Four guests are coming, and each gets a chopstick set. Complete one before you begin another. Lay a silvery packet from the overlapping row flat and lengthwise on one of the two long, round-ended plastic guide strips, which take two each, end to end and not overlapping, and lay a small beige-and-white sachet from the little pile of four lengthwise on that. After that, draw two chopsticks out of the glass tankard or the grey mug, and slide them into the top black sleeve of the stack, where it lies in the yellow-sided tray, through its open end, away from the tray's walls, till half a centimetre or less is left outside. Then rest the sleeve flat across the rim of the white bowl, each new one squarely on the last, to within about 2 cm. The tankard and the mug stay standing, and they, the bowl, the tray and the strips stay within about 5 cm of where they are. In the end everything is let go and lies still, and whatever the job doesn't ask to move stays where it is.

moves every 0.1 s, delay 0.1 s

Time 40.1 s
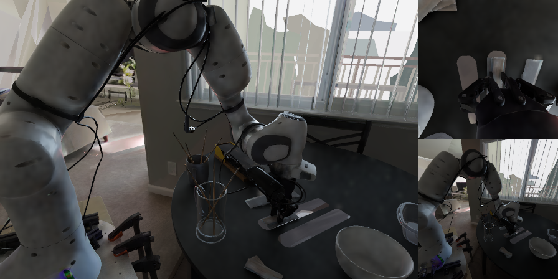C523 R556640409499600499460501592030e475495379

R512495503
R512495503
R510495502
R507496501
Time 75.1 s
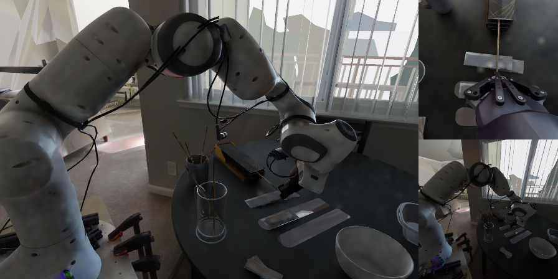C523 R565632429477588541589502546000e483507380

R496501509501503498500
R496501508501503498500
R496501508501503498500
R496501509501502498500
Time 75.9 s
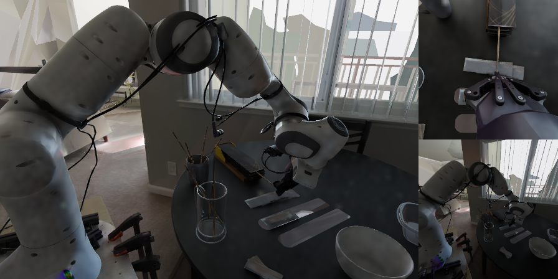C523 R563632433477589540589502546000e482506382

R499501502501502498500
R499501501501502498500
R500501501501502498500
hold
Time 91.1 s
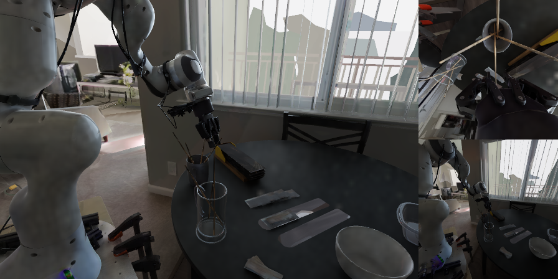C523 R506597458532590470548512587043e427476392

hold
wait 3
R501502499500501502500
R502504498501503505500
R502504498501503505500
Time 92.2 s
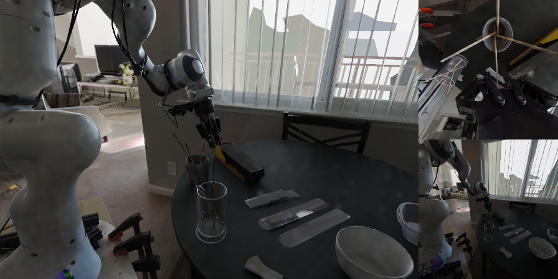C523 R506596457530591471550511586043e428475391

R499503502500500503500
R500503502
R501502502
R501502502
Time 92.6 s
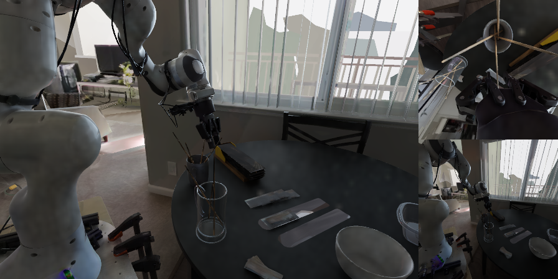C523 R506597457528592471550512586043e428475391

R501501502
R501501502
hold
hold
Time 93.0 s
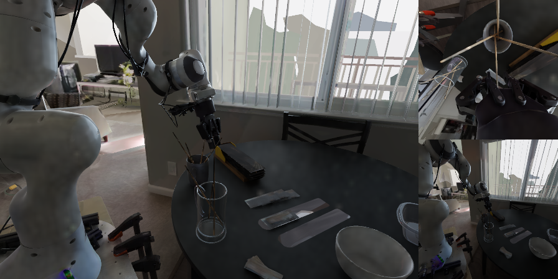C523 R506597457527592471550512586043e428476392

hold
hold
R500499500500500500460
R500499500500500500460
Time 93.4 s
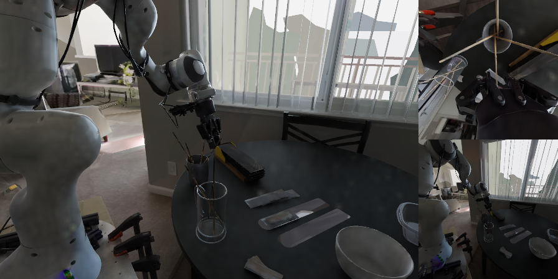C523 R506597457527592471550513586041e428476392

R500499500500500500461
R500500500500500500471
R499500500500500500480
R499500499500500500490
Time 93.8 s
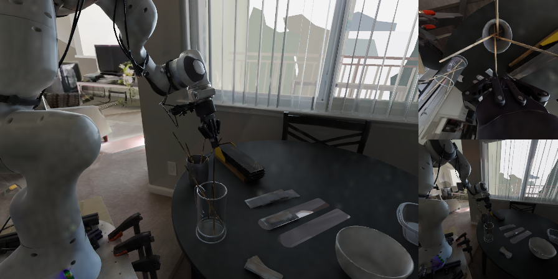C523 R506597457527592471550513586008e428476392

hold
hold
R505488498
R510476497
R518456494
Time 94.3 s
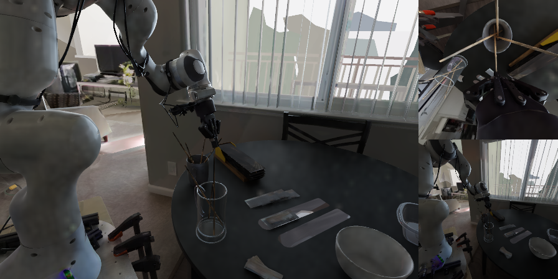C523 R507597457527591470550513586005e428476392

R525439491
R530428489
R532422487
R531422486503500500496
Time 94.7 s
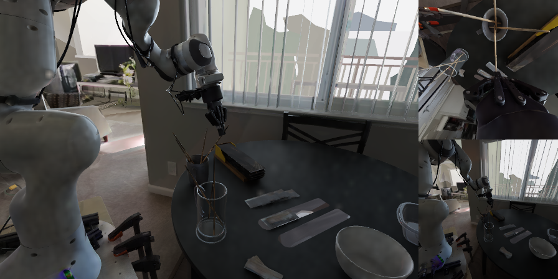C523 R513582456526592470551513585005e430473387

R530424486505501501496
R527425485509504502496
R523425485513506504496
R525432480515508506496
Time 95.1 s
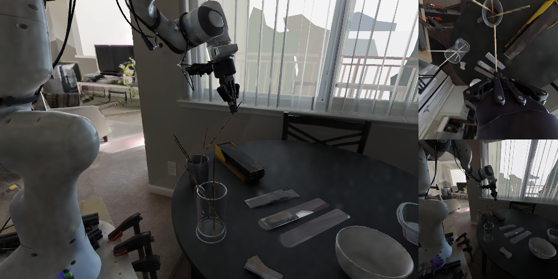C523 R522559453524594475553509584005e431470379

R528439475517508507496
R533465472515508507496
R535489471513507507496
R536508471511506506496
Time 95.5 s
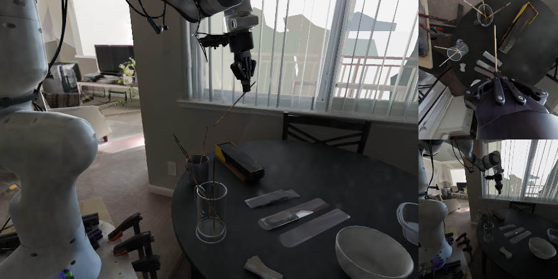C523 R531542446515598489559500580005e433467371

R527513482507504503496
R529519485507504502496
R530525487508505502496
R535530483510506503496
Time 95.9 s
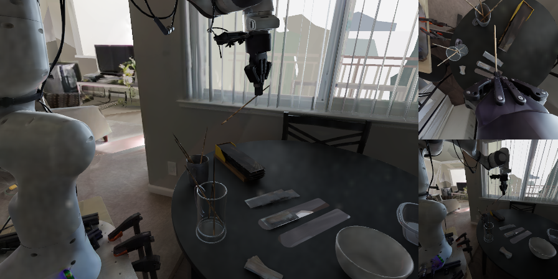C523 R539544439508600497564497577005e436468370

R530526484507505502496
R531527482507505502496
R531529483508505502496
R534532482509506503496
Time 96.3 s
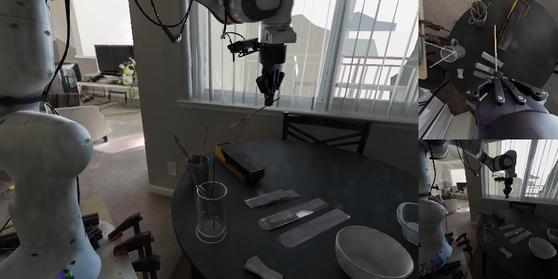C523 R546551434502600505567495574005e440469373

R530526484507505502496
R531528482507506502496
R532529483507506502496
R535533482508507503496
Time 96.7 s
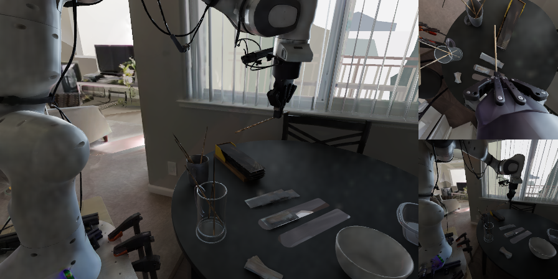C523 R553559429497599513571493570005e445472375

R530527485505505501496
R530530485505506502496
R530532487506506502496
R531537486507507504496
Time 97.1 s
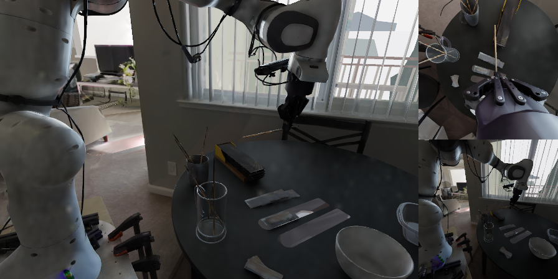C523 R559567424493597521575491565005e451476377

R527530486505505503496
R526533485504505504496
R523535487505505505496
R523539487506506506496
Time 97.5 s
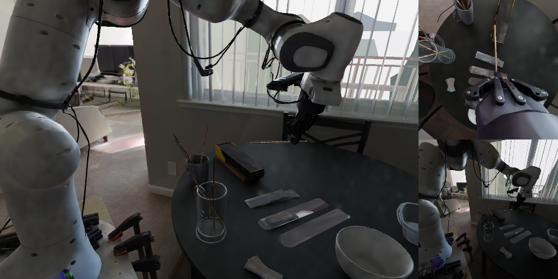C523 R565577421489595529579490561005e459481379

R519532488504505505496
R518536488504505505496
R517538489505505506496
R517543490506506507496
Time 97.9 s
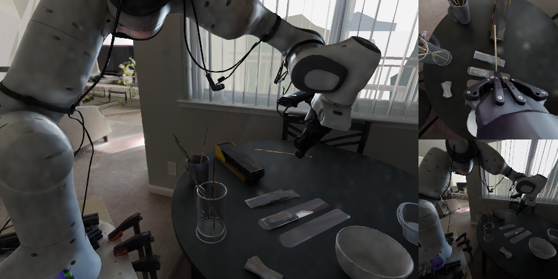C523 R569587418485592536582492557005e466487380

R515535490504505505496
R515538490504505506496
R514539492505505507496
R514543492506506508496
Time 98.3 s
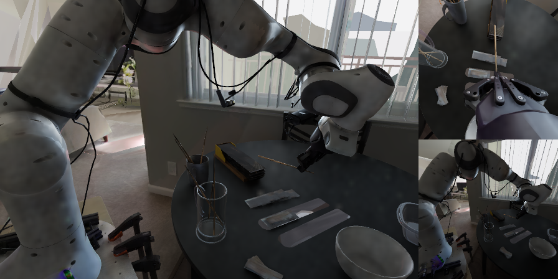C523 R572598416480588543585494552005e474494379

R513536492504505506496
R511536494503504505496
R508532498503504505496
R506529502502504505496
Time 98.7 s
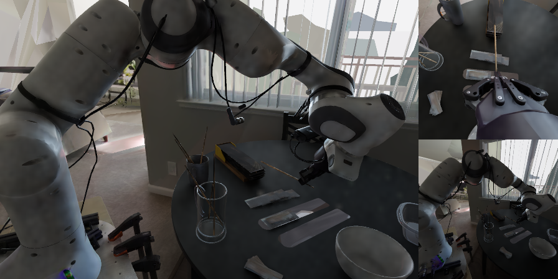C523 R574609415476584549587496548005e480501378

R506526501502503505496
R506523499501503504496
R506518498500503503496
R505514498499502502496
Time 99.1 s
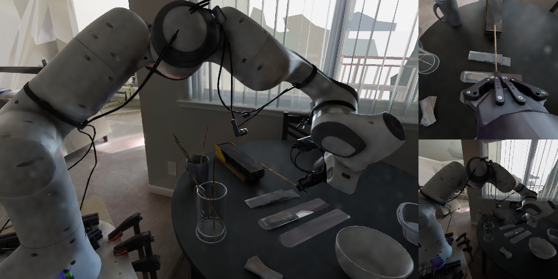C523 R574615416474581553588498547005e484506377

R503512499
R502511500
R501512501
R501513500498502500496
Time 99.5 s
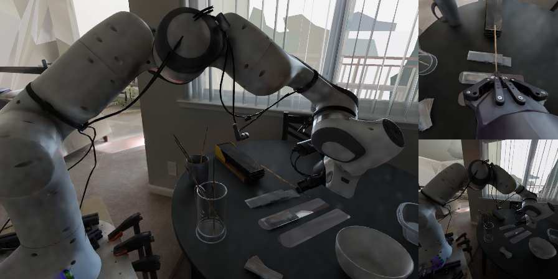C523 R574618418473580554588499547005e485508377

R502512499497502500496
R504510497497502500496
R505509496497502499496
R505507495497502499496
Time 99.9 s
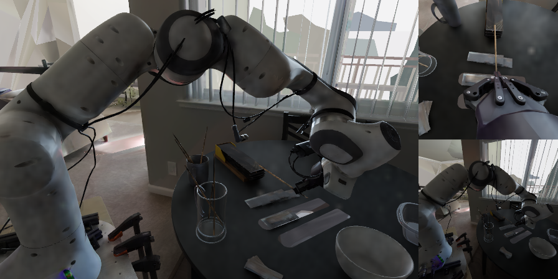C523 R573619419472579554588499547005e485509377

R505507495497502499496
R505507494497502499496
R505507494497502499496
R505507495497502499496
R504505495497502499496
R503503497
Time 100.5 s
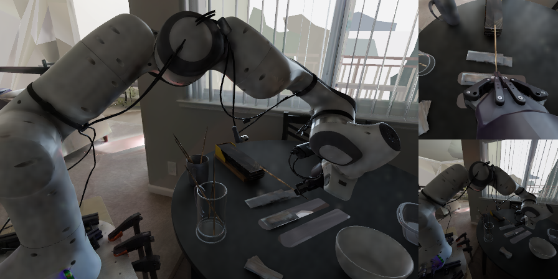C523 R573621418473580554589499546005e486510378

R502501498
hold
hold
hold
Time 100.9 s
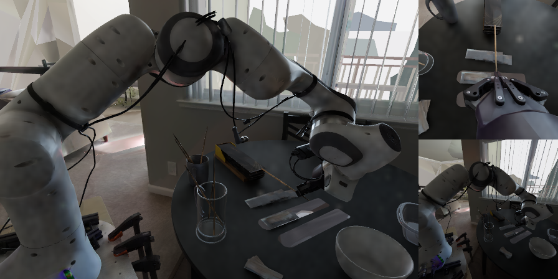C523 R574621418474580553589499545005e486510378

hold
hold
hold
hold
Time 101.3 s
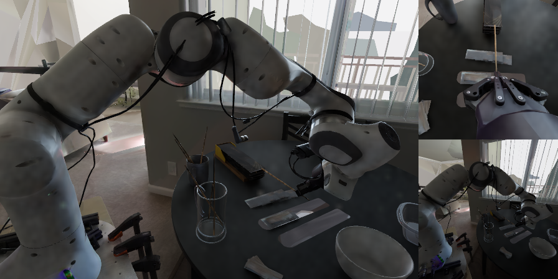C523 R574621418474581553589499545005e486510378

R499501498
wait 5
R499504500
R499507501501500501496
R499510502
R499511503
R500509505
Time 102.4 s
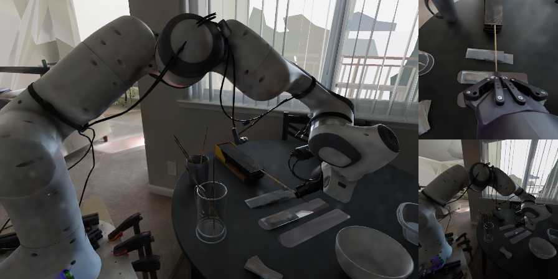C523 R574623417473581552589501545005e486511378

R500507508
R500504510
R501502511
R501500509
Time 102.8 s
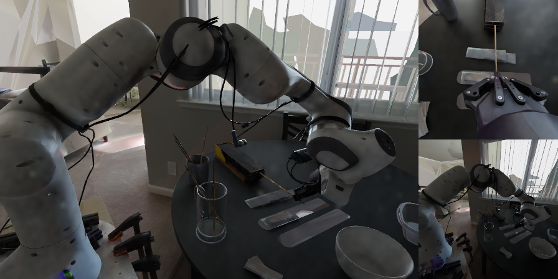C523 R573626418473581552589501545005e486512379

R502499507
R502499506
R502499505
R502499505
R502499505
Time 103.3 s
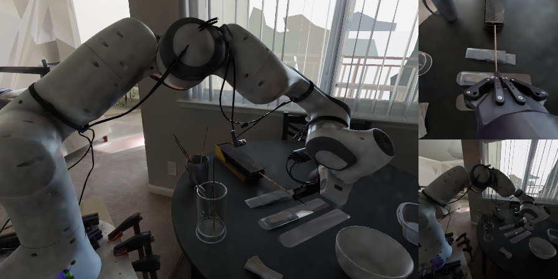C523 R572626419473581552589501545004e486512379

R502499504
R502499503
R502499501
hold
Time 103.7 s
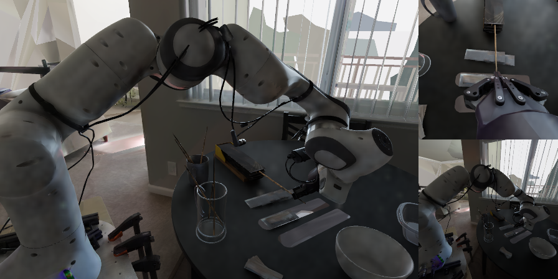C523 R573625420473581553589501545004e486512379

hold
hold
hold
hold
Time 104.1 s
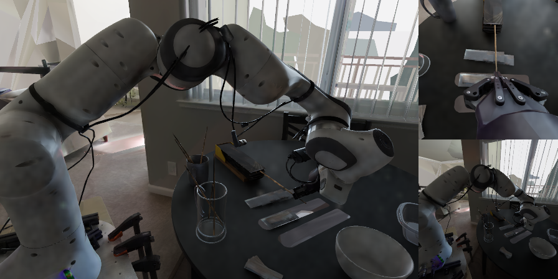C523 R573625420473580553590500544005e486512379

hold
hold
R499501501
R498502502
R498501502
R499501501
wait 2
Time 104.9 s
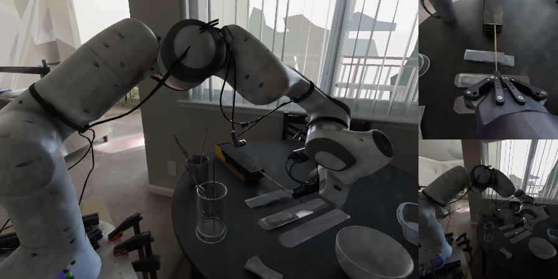C523 R573626421473580554589500545004e486512379

hold
R499501501
R499501501
R499501501
R499501501
hold
hold
R499502501
R498502502
R498502502
R498502502
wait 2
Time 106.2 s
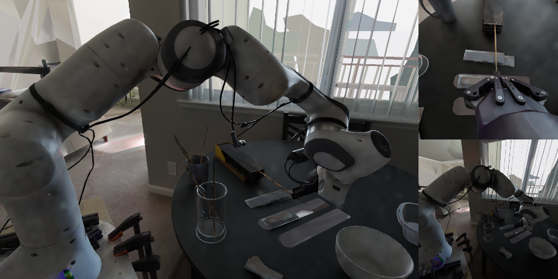C523 R573626421473580553589500545004e486513379

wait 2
R498500501
R497501502
R497501502
R498501501
R498501500
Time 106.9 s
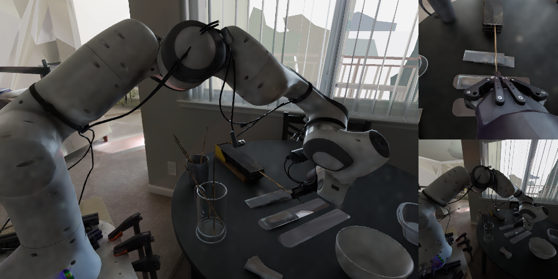C523 R572627422473580553589500545004e486513380

R498500499
R498500499
R498500499
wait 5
R498499500
R498499501
R497499503
R497499505
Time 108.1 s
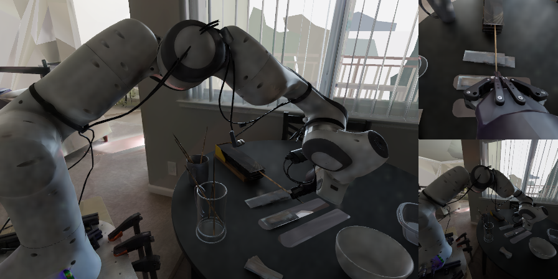C523 R572627422473580553589500545004e486513380

R498499504
R499498503
R500498501
R500497500
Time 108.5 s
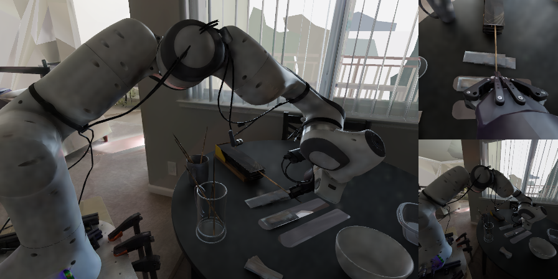C523 R571627423473580553589500545004e486512380

R500497500
R500497500
R500497500
R500498500
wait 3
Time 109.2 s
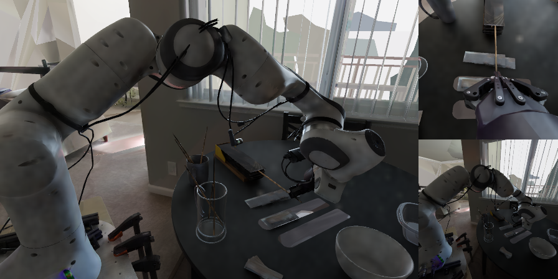C523 R571627423473580553589500545004e485512380

hold
R499499502
R499498504
R496498509
R494498513
R492499517
R492500518
R494500514
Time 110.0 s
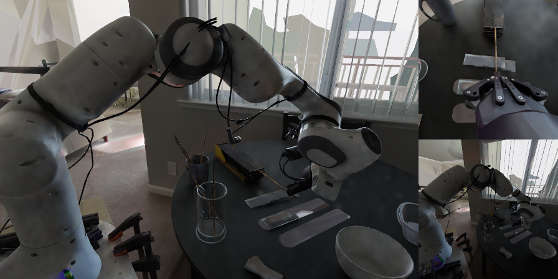C523 R570626426473580553589500545004e485511381

R495500512
R496500510
R496500510
R496500511
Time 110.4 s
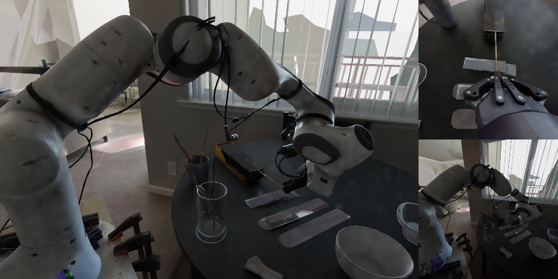C523 R568626430473580553589500546004e484510383

R496500511
R496500512
R497500510
R498500508
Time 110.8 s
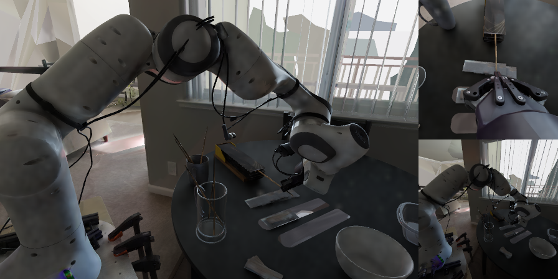C523 R566627432473580553589500546004e483510384

R499500505
R500500503
hold
hold
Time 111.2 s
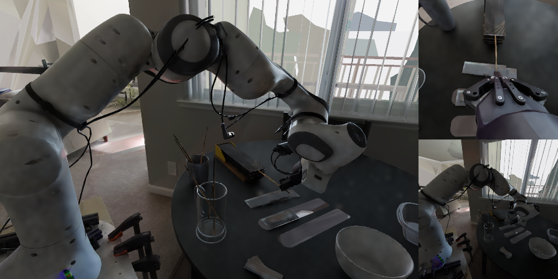C523 R566627433473580553589500545004e483510384

hold
hold
R501500501500500500520
R501500500500500500520
R505504490498500499518
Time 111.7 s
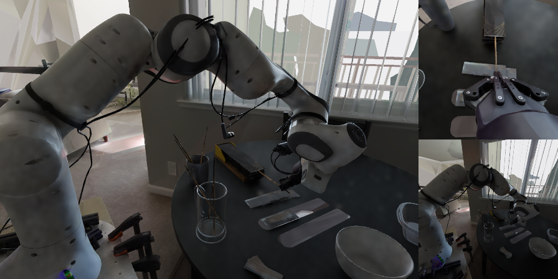C523 R566627434473580553589500545011e483510384

R509507480495500497509
R513510470493500496500
R513511466491499496500
R510511469492498497500
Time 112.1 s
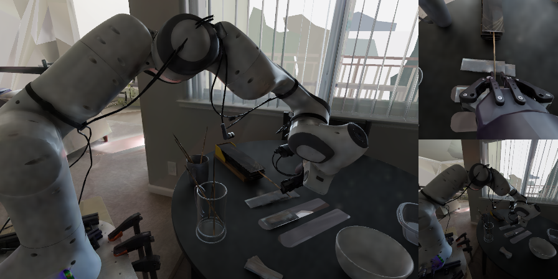C523 R569628430477582552590499543024e483510384

R509511473492498498500
R507511476493498498500
R507511478493497498500
R506511480493497498500
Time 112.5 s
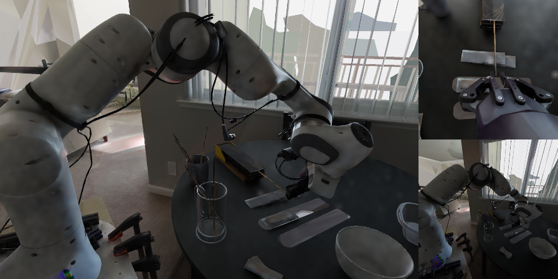C523 R571629424479585548591499542024e483509383

R506511482494497499500
R505510484494497499500
R503513488495497499500
R502515492496497500500
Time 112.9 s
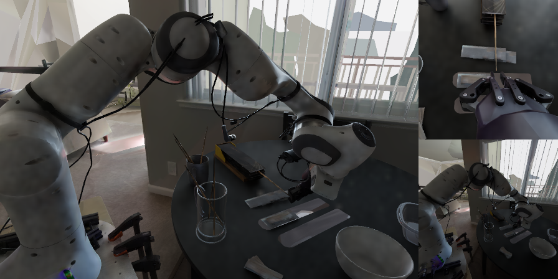C523 R572629421480587545591498542024e483510383

R501516494496497500500
R501515495496497500500
R502512496497497500500
R503510496497497500500
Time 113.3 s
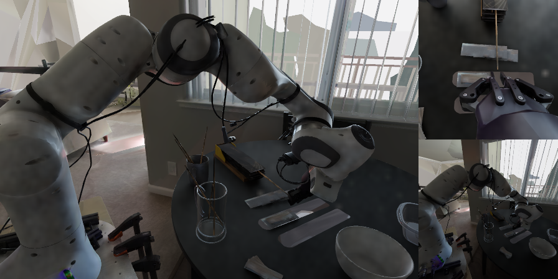C523 R572631420480587545591499542024e483510384

R503508496497497499500
R504508496497497499500
R504508496497497500500
R503507496498497500500
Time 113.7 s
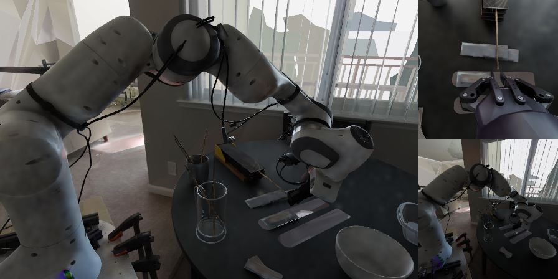C523 R572632420480588544591499542024e483511384

R504505497
R503503498
R502501498
R501499498
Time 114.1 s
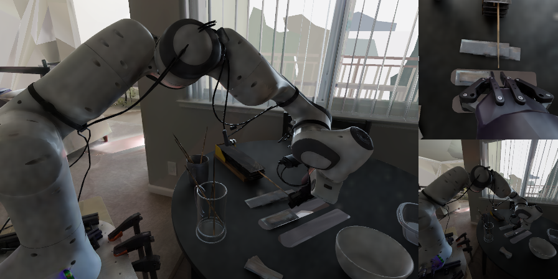C523 R573634419480589542590500544024e484512384

R500498499
R499497500
R498498500
R498498500
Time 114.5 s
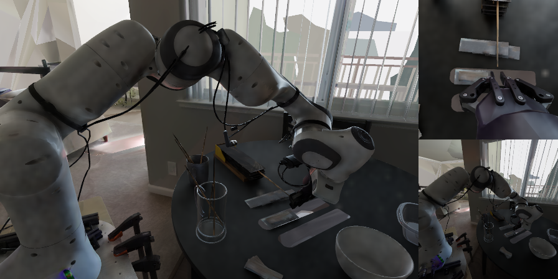C523 R573634419480589541590499544024e484513384

R498499500
R498499500
hold
hold
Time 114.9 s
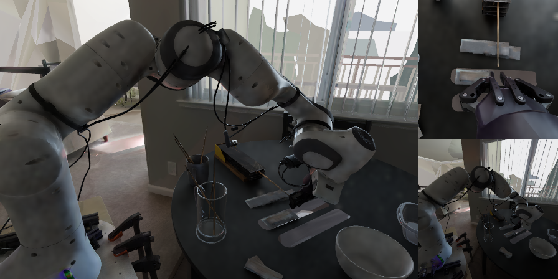C523 R573634419479588542590500544024e484513384

hold
R498499504500500500476
R498499508500500500476
R496499511500500500479
R494498514500500500489
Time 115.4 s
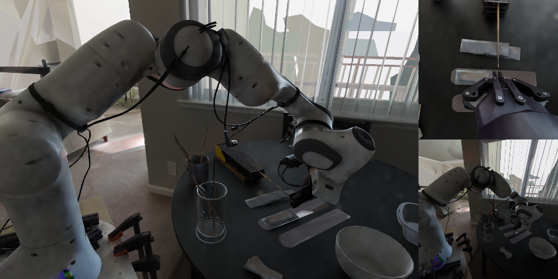C523 R573634419479588542590500545007e484513384

R493498516
R492497517
R492496519
R491496520
